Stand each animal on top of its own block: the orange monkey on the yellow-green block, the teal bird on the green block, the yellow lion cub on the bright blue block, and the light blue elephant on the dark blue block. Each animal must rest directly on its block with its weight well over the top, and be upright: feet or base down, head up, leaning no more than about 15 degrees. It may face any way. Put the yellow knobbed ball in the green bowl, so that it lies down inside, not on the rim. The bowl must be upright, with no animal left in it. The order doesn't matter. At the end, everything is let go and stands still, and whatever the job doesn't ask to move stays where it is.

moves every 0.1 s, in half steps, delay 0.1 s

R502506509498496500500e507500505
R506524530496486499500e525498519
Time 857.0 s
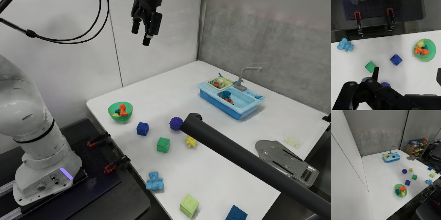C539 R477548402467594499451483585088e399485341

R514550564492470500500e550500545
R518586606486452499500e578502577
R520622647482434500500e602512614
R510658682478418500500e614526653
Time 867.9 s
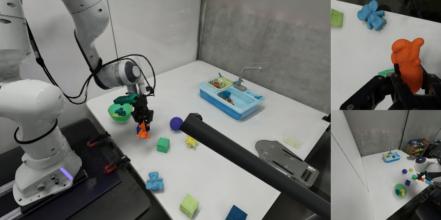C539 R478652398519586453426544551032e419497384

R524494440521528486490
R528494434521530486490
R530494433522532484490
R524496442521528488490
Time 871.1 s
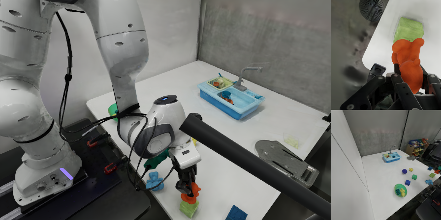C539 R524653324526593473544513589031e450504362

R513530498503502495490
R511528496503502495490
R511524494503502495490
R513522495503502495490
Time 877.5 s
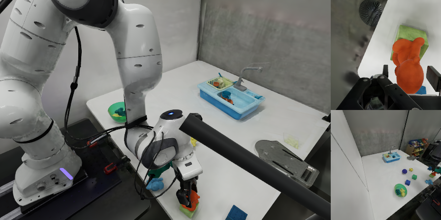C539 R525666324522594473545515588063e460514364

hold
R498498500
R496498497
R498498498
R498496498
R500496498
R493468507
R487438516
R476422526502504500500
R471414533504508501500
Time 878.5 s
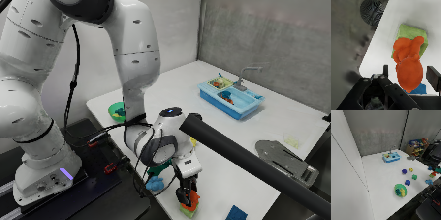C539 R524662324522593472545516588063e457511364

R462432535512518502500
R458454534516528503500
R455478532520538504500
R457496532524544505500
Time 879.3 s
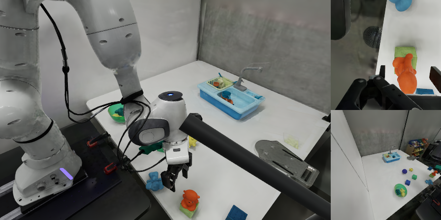C539 R511655333507598482571508570073e444498355

R468508528519556508515
R467508530517556507506
R470508529515556509505
R470508529514558511500
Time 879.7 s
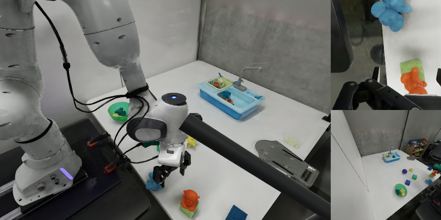C539 R505656337498599489586507550088e443497352

R470510529512558513500
R470510527512558513500
R477508524508554512500
R482508521506550511500
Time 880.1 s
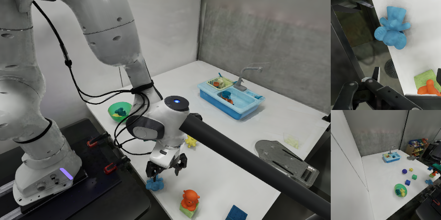C539 R498658341488599497596512527088e443497352

R489506516504544509500
R500504512503532507500
R504504509501528504500
R506504509501528504500
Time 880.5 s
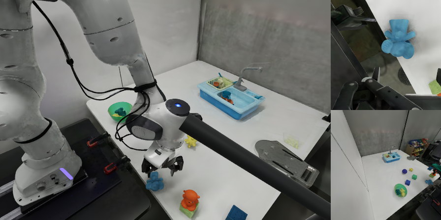C539 R494659344483599502598516513088e443497352

R506504509501528506500
R504506509501530506500
R506506509501528506500
R509506506501522504500
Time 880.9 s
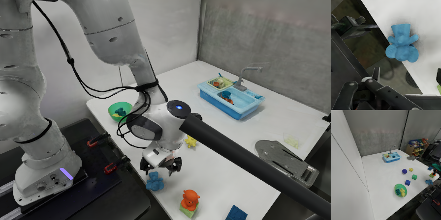C539 R492659345481598505598519505088e443497352

R514506503500516502500
R518506500498512500500
R521506498498512500500
R521506498498510500500
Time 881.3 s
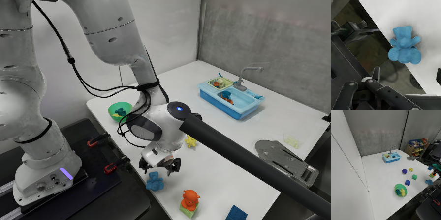C539 R491659346479598506598521501088e443497351

R521506498498510500500
R517506497498508500500
R511508496
R505508497
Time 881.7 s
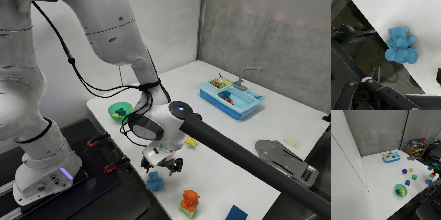C539 R493659346480598507598520496088e444497351

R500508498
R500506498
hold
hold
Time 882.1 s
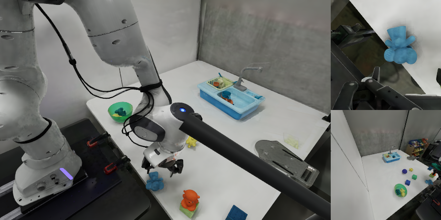C539 R494660346480598507598521496088e445498351

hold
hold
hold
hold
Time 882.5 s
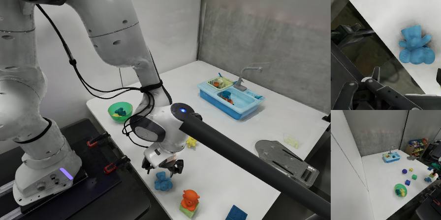C539 R494660346480598507598521496088e445498351

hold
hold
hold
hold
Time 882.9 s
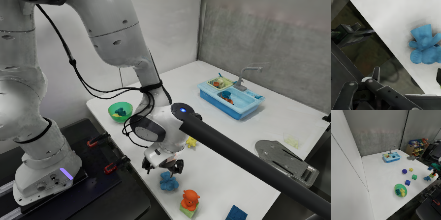C539 R494660346480598506598521496088e446499351

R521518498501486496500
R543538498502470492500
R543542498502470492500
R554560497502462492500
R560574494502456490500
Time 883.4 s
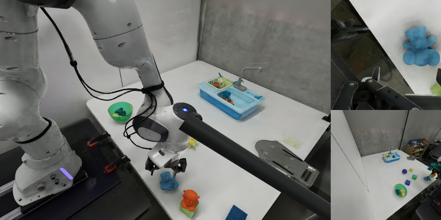C539 R498662346482598505598518506088e448500352

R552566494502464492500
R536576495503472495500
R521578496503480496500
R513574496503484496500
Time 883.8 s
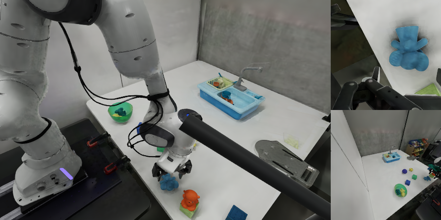C539 R504671346485599503597514521088e456507352

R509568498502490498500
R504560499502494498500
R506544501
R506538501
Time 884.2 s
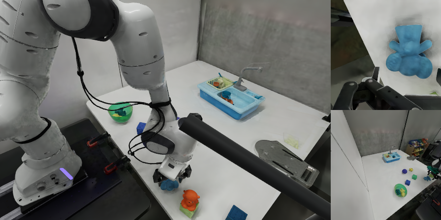C539 R504679345484599502596515524088e462513352

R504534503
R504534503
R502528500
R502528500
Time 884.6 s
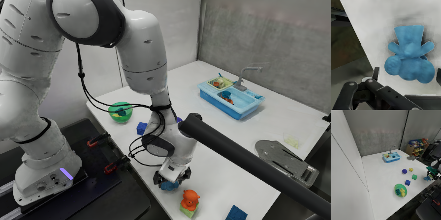C539 R504682346484599502596515524088e464515351

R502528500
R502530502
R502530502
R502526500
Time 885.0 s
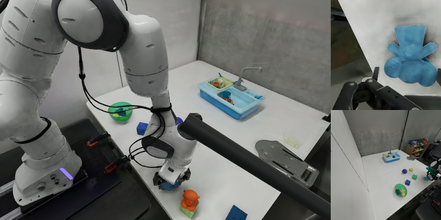C539 R504684346484599502596515524088e465517351

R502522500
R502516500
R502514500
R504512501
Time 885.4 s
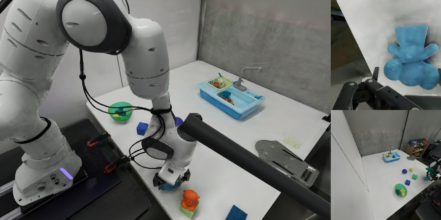C539 R504685346484599502596515524088e466518351

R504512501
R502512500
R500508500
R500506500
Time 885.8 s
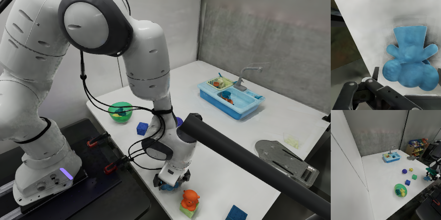C539 R504686346485599503596513525088e467519351

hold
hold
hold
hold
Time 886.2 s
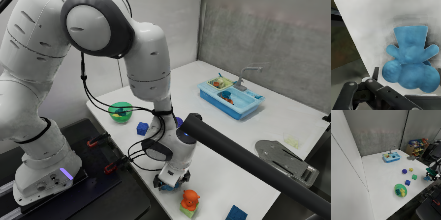C539 R504687346486599503596513526088e467519351

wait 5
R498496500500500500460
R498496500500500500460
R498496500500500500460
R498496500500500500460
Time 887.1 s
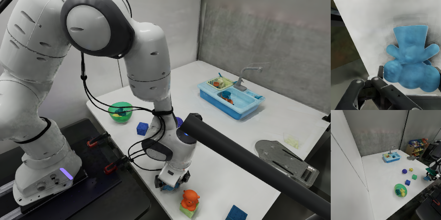C539 R504687346486599503596513526074e467519351

R498498500500500500460
R498498500500500500460
R498498500500500500460
hold
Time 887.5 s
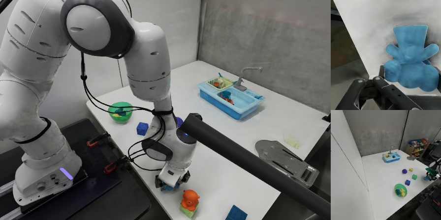C539 R504687346486599503596513526073e466518351

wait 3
R498466500
R498434500
R498404500
R494384499
R494374501
R491372502497498504490
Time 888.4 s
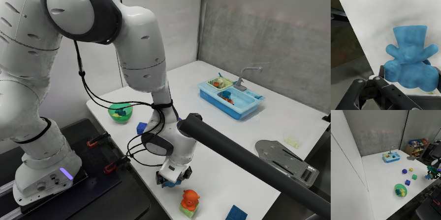C539 R506677345487599504596512525073e461512352

R504374493485500501490
R516378483475504501490
R536382473462508498490
R551386467453510499490
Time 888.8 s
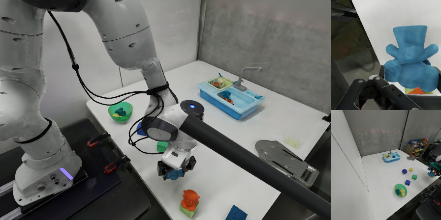C539 R508659343488599498596512526073e449501354

R565394460448510496490
R578400455444512495490
R586410448440512492490
R591418443438512492490
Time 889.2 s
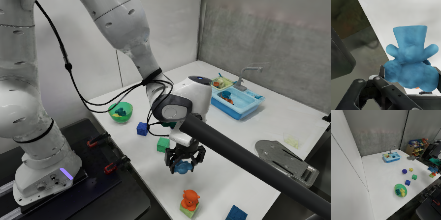C539 R517643338489596473597516519073e441497360

R596430440437510489490
R600442437435510487490
R580464449449508490490
R584470449447506489490
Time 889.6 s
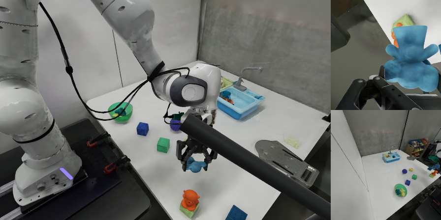C539 R526634333492589454598516512073e442498365

R588468446444506487490
R600464440438506485490
R608464440434504483490
R614472441431502480490
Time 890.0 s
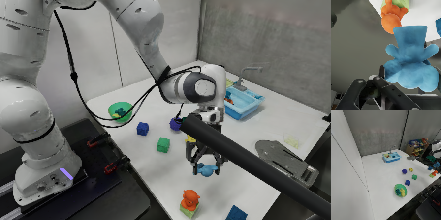C539 R536631326493576435599513505073e448507374

R617478444429502480490
R617488446429500478490
R621494447429498478490
R620504449427496475490
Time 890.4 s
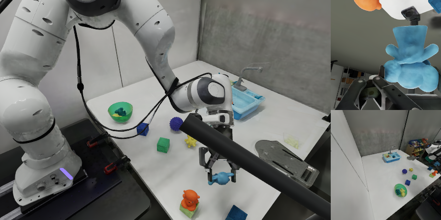C539 R547631318496557418600507500073e455521384

R622510451427494475490
R614524462435494477490
R606536470441492480490
R587550481454492485490
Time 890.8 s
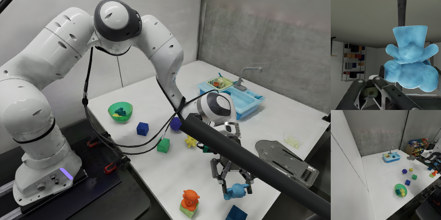C539 R558636311499534406600499499073e463541391

R569552489466492487490
R555548499476492489490
R544538505484494491490
R536530511487496491490
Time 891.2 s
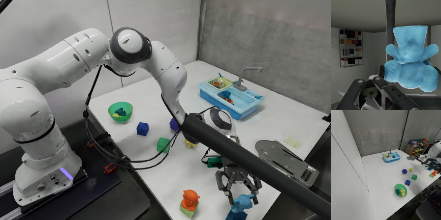C539 R562645308502524403600497501073e467556392

R530524512491498492490
R526522513493498493490
R522520513493498493490
R520520512493498493490
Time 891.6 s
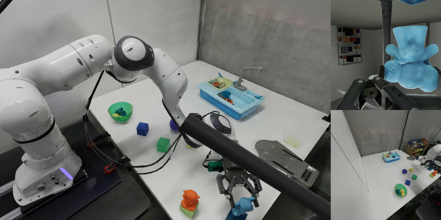C539 R564649308503522403600497502073e468562391

R518520514493498493490
R518522514495498493490
R518518514495498493490
R518510514495500493490
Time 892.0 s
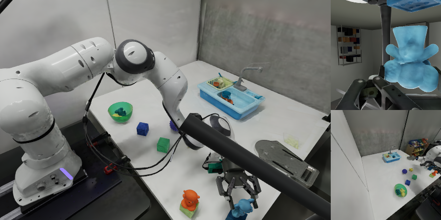C539 R564652308503522403600497503073e469564390

R518506512495500493490
R518502512495500493490
R516502511495498495490
R516502513495498495490
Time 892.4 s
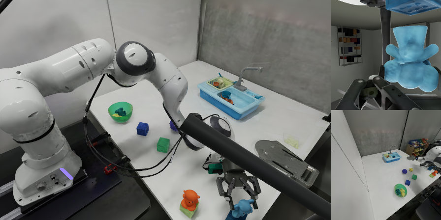C539 R565652308503522402600496502073e469565390

R512502511495498495490
R511502508495498497490
R508500502
R504498499
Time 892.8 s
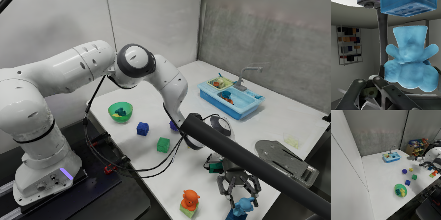C539 R566653310504520402600494502073e469567390

R503496496
R503494496
R502492498
R500494500
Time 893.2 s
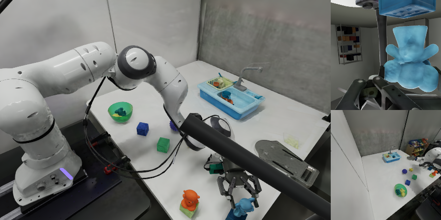C539 R567653310504520402600494503073e469568389

R500494500
R498496502
R498496502
R498496502
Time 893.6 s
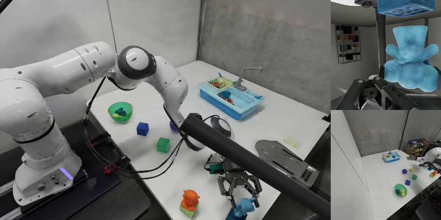C539 R567653310504519402600494503073e469568389

R498496502
R494504501496500499490
R492510500495500497490
R489516502491500496490
R489522502488500498490
R491528502490498498490
R497530504492498498490
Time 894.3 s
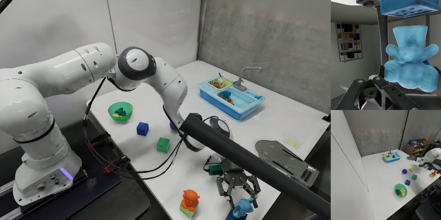C539 R565654309504516401600493502073e469570390

R502528502e507524485
R504520503e509516485
R506516501
R506512499
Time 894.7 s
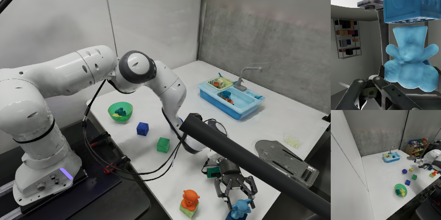C539 R565656310505513401600492504073e469572390

R505510497
R502512498
R500512498
R500512500
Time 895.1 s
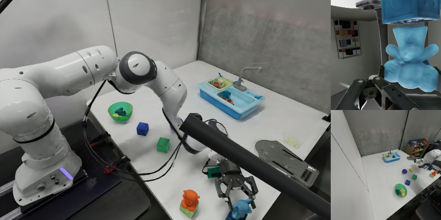C539 R565657310505514401600492503073e470572389

R502508500
R502504498
hold
hold
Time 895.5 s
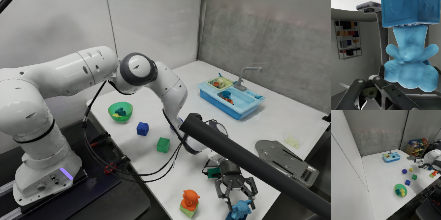C539 R565658310504514401600492503073e470573388

hold
hold
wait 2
R500498500500500500516
R500498500500500500516
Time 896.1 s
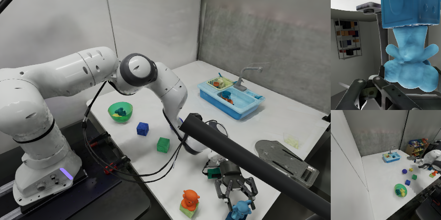C539 R565658310504514401600492503073e470573388

R500498500500500500516
R500498500500500500510
hold
hold
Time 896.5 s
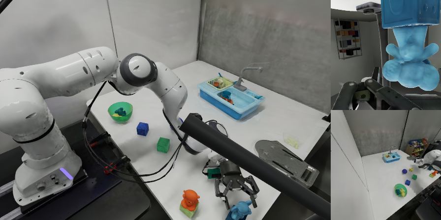C539 R565658310504514401600492503089e470573388

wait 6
R498496530
R496492560
R496492562
R480494578505500507500
R467496581510500512500
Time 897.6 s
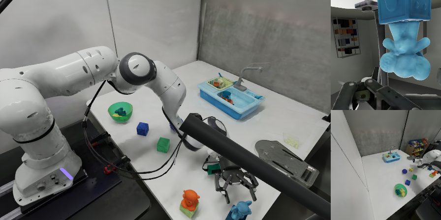C539 R566656316506512401599491505089e469573390

R462498568511502515500
R444492566516500524500
R428490565520500531500
R418488563524498535500
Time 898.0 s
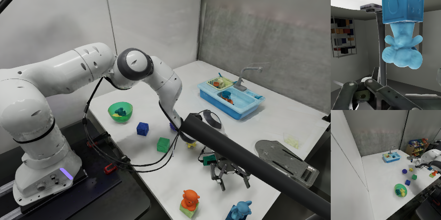C539 R564655326508513401600496508089e465569395

R411488570527496538500
R406488571531494539500
R407490569531494539500
R405490569531492541500
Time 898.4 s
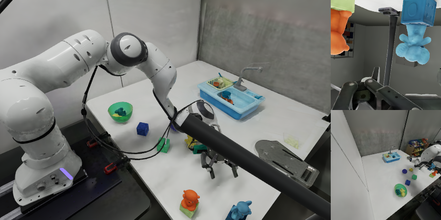C539 R554652337508523403599511510089e460556400

R404490571531492541500
R407490569531490541500
R409490569531488539500
R408490571531488539500
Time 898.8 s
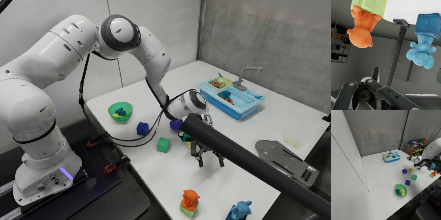C539 R544650348507534406595525516089e455543402

R409490567529488538500
R409490569529486538495
R408490571529484538495
R409492569529484536500
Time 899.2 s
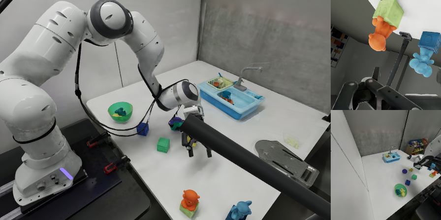C539 R534649358506543410589538525084e450532401

R408492571530484535495
R406492571530484535495
R409492569530484535500
R406494571530482535494
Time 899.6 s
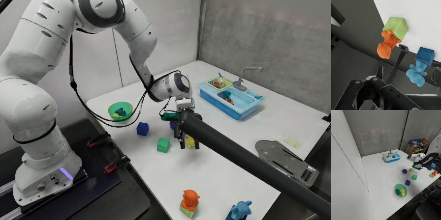C539 R524647368507552415581548535079e445523398

R406494573530482535494
R409494569530482535495
R408494571530480533494
R408494571530480533495
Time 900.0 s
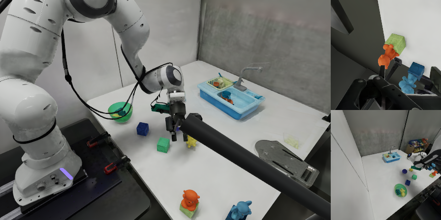C539 R514647378506561421570554547072e440515395

R411492568528480532495
R409492569529478530500
R408494571529476530500e456448467
R411494568527478528500e455452469
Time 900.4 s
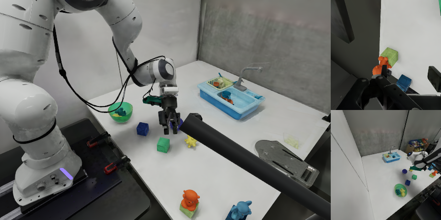C539 R505646387505569428559557558067e437510392

R409494569527476528500
R410494572527476528500
R413494568527476528500
R413494568527474526500
